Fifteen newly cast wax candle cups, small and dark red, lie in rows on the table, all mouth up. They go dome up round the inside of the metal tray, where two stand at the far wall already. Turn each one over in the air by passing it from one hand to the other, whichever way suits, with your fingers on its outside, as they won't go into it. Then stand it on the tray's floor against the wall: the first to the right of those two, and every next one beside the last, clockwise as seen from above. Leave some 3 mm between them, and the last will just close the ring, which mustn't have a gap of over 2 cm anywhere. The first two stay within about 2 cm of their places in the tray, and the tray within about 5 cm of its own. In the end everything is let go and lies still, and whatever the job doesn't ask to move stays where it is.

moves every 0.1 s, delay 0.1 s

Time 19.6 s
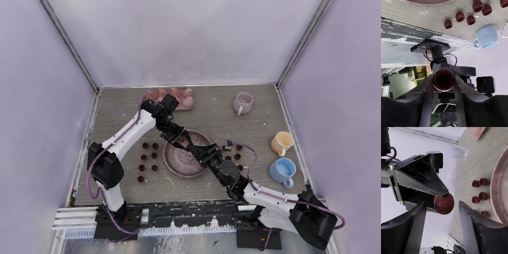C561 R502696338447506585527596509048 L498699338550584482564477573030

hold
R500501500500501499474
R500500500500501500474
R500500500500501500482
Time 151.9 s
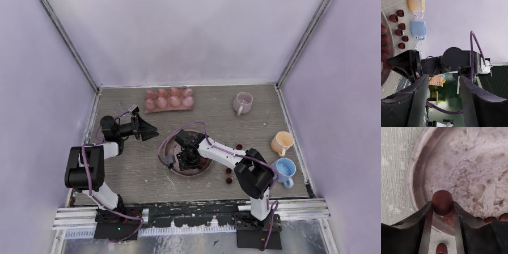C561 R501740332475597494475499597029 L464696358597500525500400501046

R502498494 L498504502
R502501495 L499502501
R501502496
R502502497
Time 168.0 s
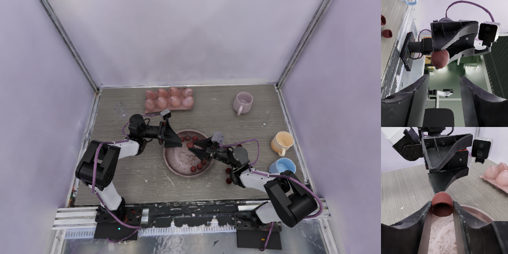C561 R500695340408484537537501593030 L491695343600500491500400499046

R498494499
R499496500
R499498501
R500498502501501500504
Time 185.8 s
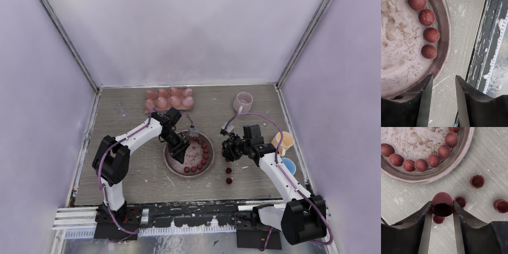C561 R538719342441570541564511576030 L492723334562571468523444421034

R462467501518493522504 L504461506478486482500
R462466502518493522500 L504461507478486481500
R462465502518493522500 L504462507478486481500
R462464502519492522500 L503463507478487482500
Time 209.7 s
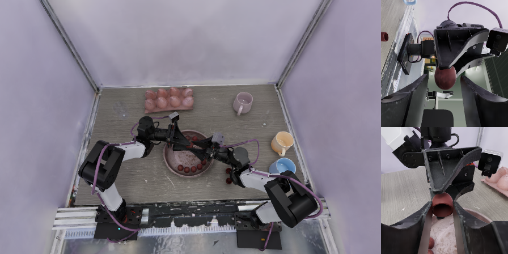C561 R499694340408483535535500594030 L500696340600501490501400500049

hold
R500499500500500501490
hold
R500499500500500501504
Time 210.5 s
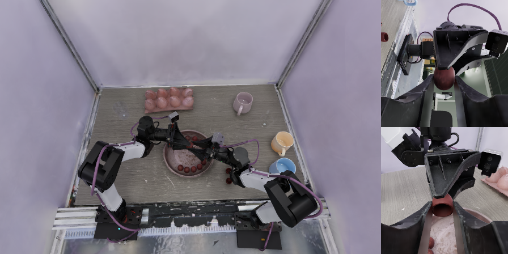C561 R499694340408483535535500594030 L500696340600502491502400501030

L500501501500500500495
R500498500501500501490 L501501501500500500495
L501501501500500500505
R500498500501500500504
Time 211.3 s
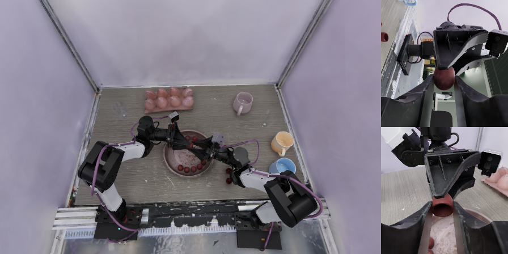C561 R499694340408483535535500594030 L500696340600502491502400501030

hold
R500498500500500500490
hold
R501499500500500500520 L499501501
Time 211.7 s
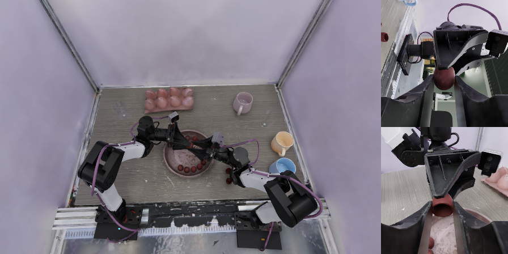C561 R499694340408483535535500594030 L500696340600502491502400501029

R502499500500500500520 L498501502
R507500497499501498518 L495501503500499503500
R512502495496502496500 L491502503499498505500
R520509491491504490500 L486504505498494512500
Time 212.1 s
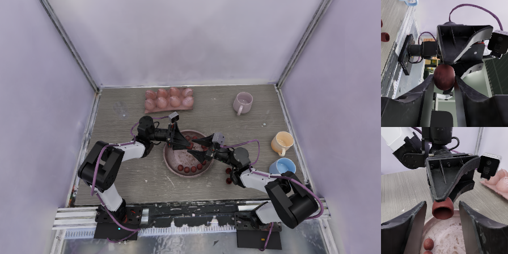C561 R500692339408481535535498593049 L500697340600503492503400501029

R526522490484506484500 L480502505498491517500
R530538489478507479500 L479503504498488521500
R530552489474508476500 L479511501497488523500
R529562490470508474500 L481524498494487526500
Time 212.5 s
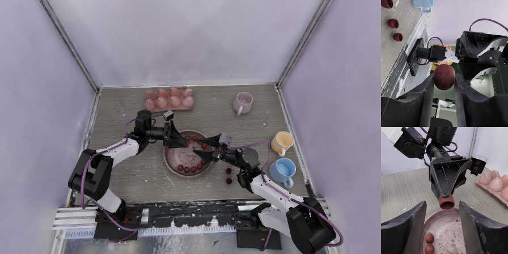C561 R506685335409487539540498592049 L496697343599517501517401502029

R529563491470509473500 L482532496491487527500
R530557490471509474500 L483531496492487527500
R531552488473509475500 L483526495494487526500
R532551486474509475500 L485522495496487525500
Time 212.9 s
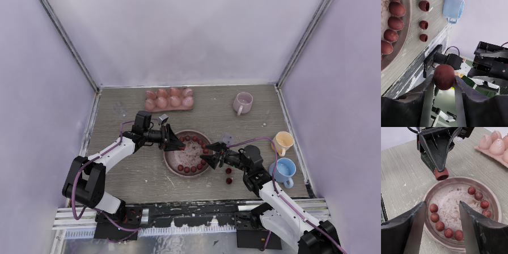C561 R514694333412512547548506588049 L491706343591541510540409513029

R532551484474509475500 L487520495497487525500
R532549482475508475500 L489520494497487525500
R533547481475508476500 L490520496497486525500
R533545480476508476500 L489519497497485525500
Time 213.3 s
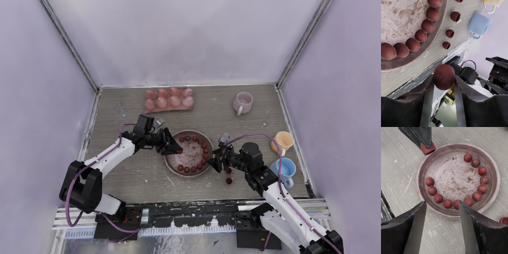C561 R521703330422538550557511581049 L487714342576563517559423522029

R533544479477508477500 L489519498496484524500
R533543479477508477500 L490517498496483524500
R532544478476508477500 L490518499496483524500
R530543478476507477500 L490520499496482524500
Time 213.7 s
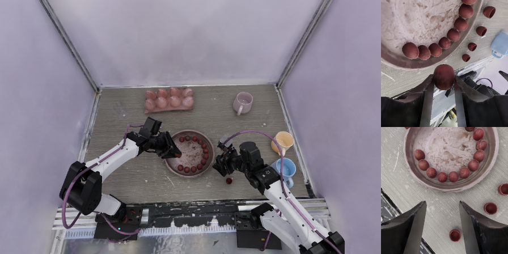C561 R529711327435559549566512574049 L485721340556580522574440531029

R529541478477507477500 L490523499495481524500
R528539477477506477500 L489527499494480525500
R527538476477506478500 L489527498494480525500
R526537477477507479500 L489525499495480525500
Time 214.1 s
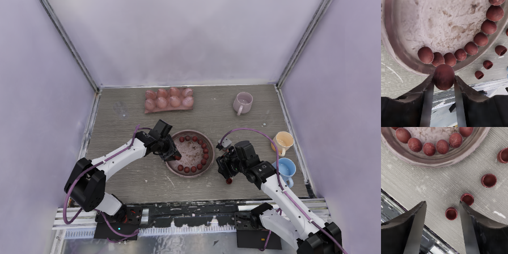C561 R536721324453577542574509566049 L484727340534591525581459541029

R524535478479507480500 L489522499496481523500
R520528479482506484500 L488516499497484519500
R516524481483505486500 L488513499497485518500
R514520483484505487500 L488511498498486516500
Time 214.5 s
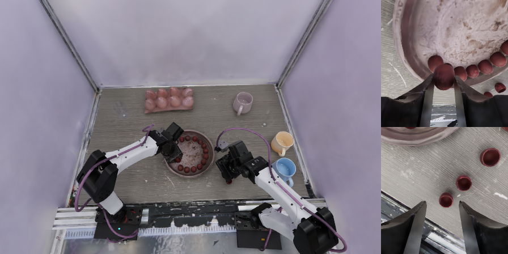C561 R542729321469589533579505561049 L484734339512596524582477552029

R512519484484505488500 L491510498498487515500
R511517483485505489500 L490510496498488514500
R510515483486505489500 L490508496498489513500
R509514484487504490500 L490507497498489513500
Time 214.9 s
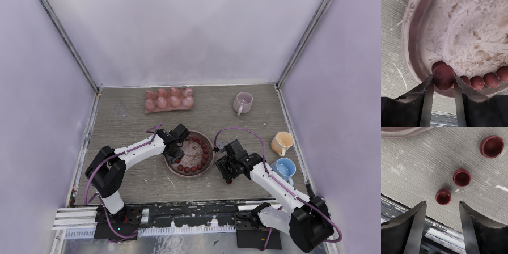C561 R544733321478594527582502557049 L483737339498597522580488558029

R508515484486504490500 L491507497498490513500
R509515484487504490500 L491506496498491512500
R508511484488503492500 L490504495499492509500
R508508485490502494500 L489502495499493507500
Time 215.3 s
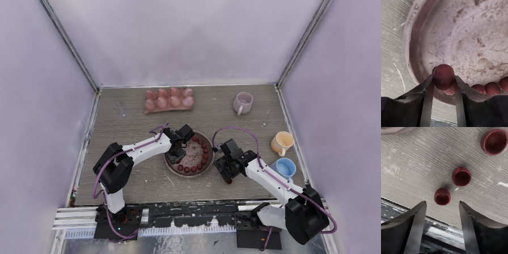C561 R544736320485596523584500555049 L483739340489597521578495563029

R508505485491501495500 L490500496500494505500
R507505486492501496500 L491500497500495505500
R507505485491501496500 L493500497500496504500
R507505485491501496500 L493500497500496504500
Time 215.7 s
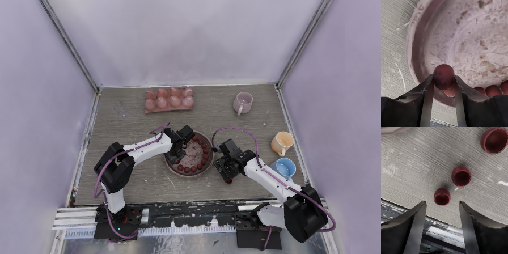C561 R545736320486597522584499554049 L482739340487597520576497564029

R507504486492501496500 L494500497500497503500
R505503489494500497500 L496500498500498502500
R503501492496500498500 L498500499
R501500496
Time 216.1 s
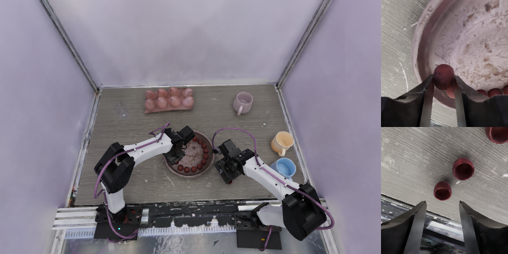C561 R546737317490598516585500553049 L481739339484597520575499567029

hold
hold
hold
hold
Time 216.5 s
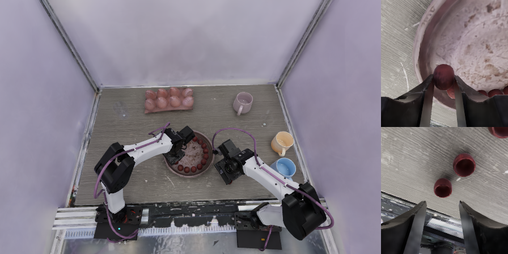C561 R547737316491598515585500553049 L481739339483597520574499567029

R500506502 L499505501
R501512502 L498509502499500500500
R501517502 L498514502
R501520502 L497517501
R502520500 L498516500
R502518499 L497515499
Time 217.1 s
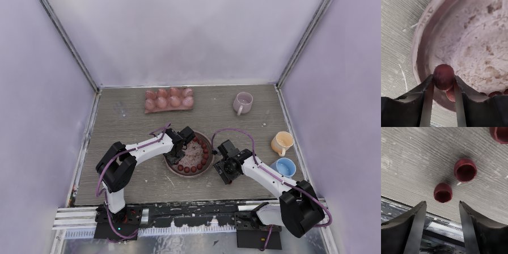C561 R546740317491599515585500553049 L481741339483597520574500567029

R502516500 L495515498
R502516500 L495516497
R502517499 L494517497
R503517498 L495517497
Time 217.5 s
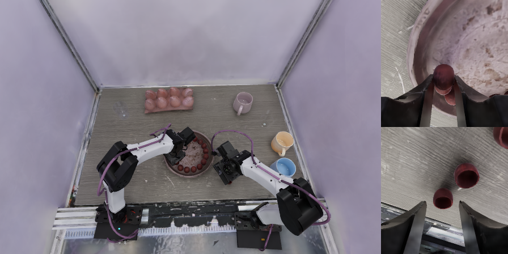C561 R546743317491598515585500553049 L481743340483597520574499567029

R503514498 L495514497
R503511498 L495512497
R503509498 L495510497
R503508498 L494509496
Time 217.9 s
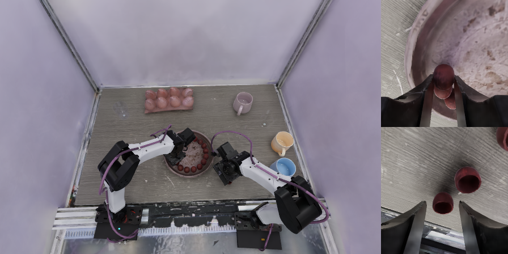C561 R546745317490598515585500553049 L482744340483596520574499567029

R504508497 L494509496
R504508496 L493509496
R503507497 L495507497
R502504498 L498504498
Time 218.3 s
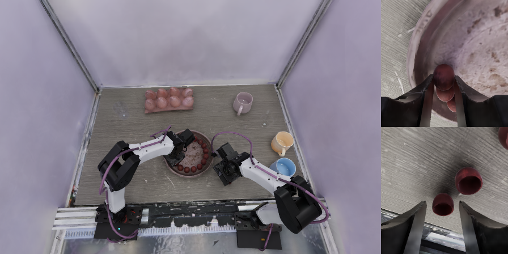C561 R546746317491598515585500553049 L481746339482597519574500567029

hold
hold
hold
hold
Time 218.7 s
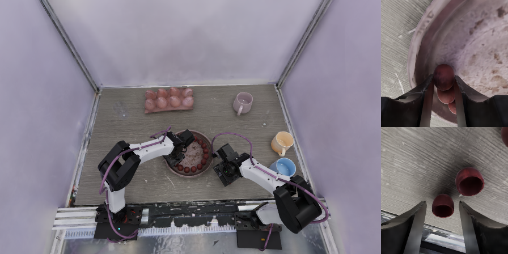C561 R546747317490598515585500553049 L480747339482597519574500567029

hold
hold
hold
R500500500500501500473 L500500499499500500514
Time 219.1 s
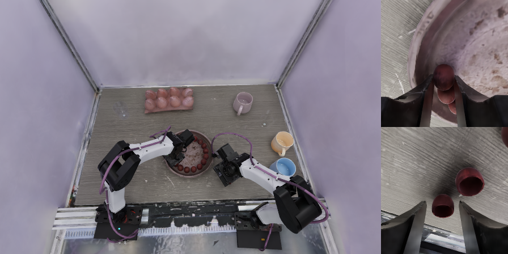C561 R546747317490598515584500554049 L480747339483597519575500567029

R500500500500501500473 L499500499499500500505
R500500500500501500481 L499500500
R500500500500501500495 L499500500500500500494
R500500500500501500495
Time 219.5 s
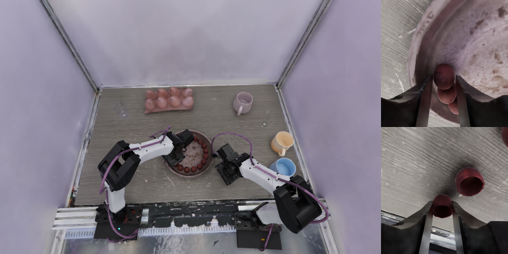C561 R546747317490598515584500554028 L480747339483597519575500567034

R500500500500501500495
R500499500500501500505
L501496501
L502492501
R500493500 L501481501
R500486500 L502470502
R498476501503499503500 L504464503502502496500
R495467504505498506500 L506461505503504491500
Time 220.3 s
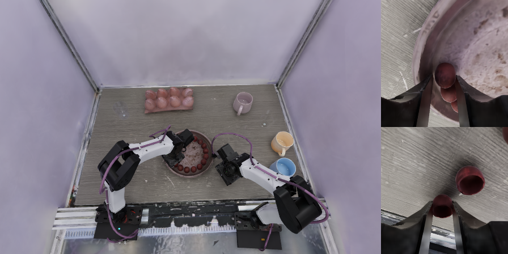C561 R547747316491599514584500554028 L480745338481597517575503567034

R489461510511496511500 L505460505504507484500
R484459513513494515500 L506460506505510478500
R480462512514491517500 L506463504506512475500
R478463512515490518500 L509467504506514474500
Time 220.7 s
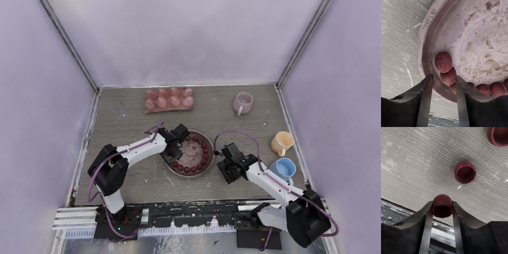C561 R545738318482595524584502554028 L479737339493598519577493563034

R475464513515489519500 L514468506507515472500
R473465515517488520500 L516467508508516471500
R471466517518488520500 L517466508508516471500
R469467517518488520500 L518463508509517470500
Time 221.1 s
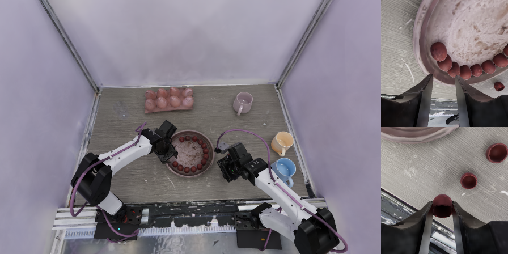C561 R540729320465587534579508560028 L478731339517596521580474555034

R469468517518487520500 L519462508509517470500
R468469517519488521500 L518462507510517469500
R468467518520488521500 L518461506510517469500
R467465518521488522500 L518460506510518469500
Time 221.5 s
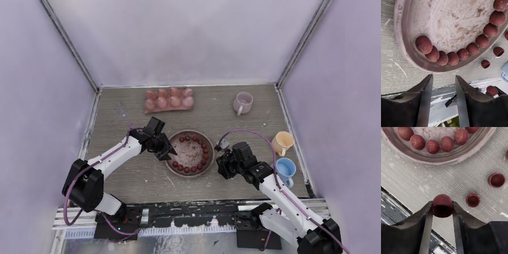C561 R533722324448575542573513567028 L479725341541589521576454545034

R466462519522487522500 L519457505511518468500
R465461520522487522500 L519456505511518468500
R465461520522487522500 L518456503511518468500
R465459519523488522500 L518455502512518468500
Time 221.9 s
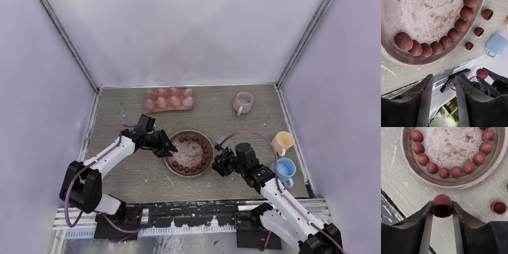C561 R526716327433558547565515575028 L481719342563575518567435535034

R465459519523488523500 L518455502512518467500
R465459518523489523500 L517457501512519467500
R464458518522489524500 L517458500511519468500
R464456517523488524500 L517460500511519468500
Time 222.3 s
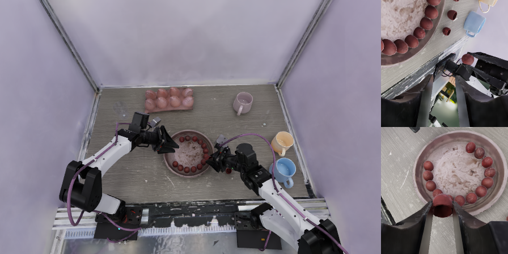C561 R518710332421537548556513582028 L485710344582555514551418524034

R463454516523488524500 L518462497510518469500
R464453514524488524500 L518462496510518468500
R467456510523489522500 L517465495509516471500
R471459505522489520500 L515468495509515474500
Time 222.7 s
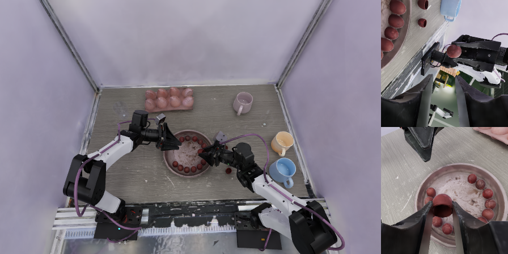C561 R510705338413516547549511587028 L489704344594533506532406514034

R477462501520491518500 L512470494508513478500
R481465499518492515500 L510472494508512481500
R485470496514493512500 L507475493508510485500
R486474495513493511500 L507479491508510487500
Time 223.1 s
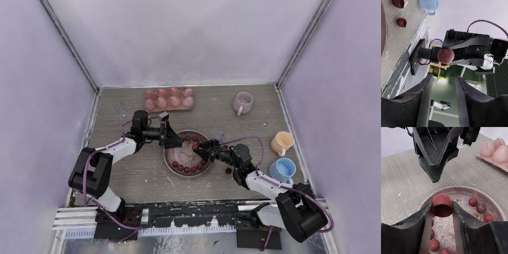C561 R505700341410499544543507590028 L492701346599516501515402509034

R486478495511493510500 L507482490507509488500
R485482496511493509500 L508484489506509488500
R487484496510494508500 L507486490506509489500
R489483495509495507500 L505485490506507492500
